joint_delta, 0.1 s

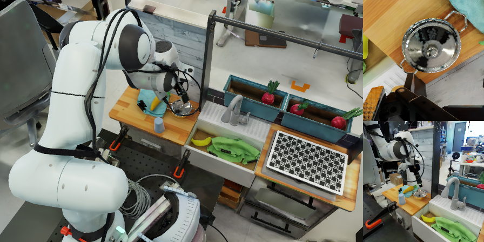R joints 17 52 -11 -107 2 170 45, 651 55 102, 20 -10 -97, 57 82 4, 84. Camera -130 -338 1165, 51 25 -82, 44 -90 0

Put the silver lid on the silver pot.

R522446482448493474506501
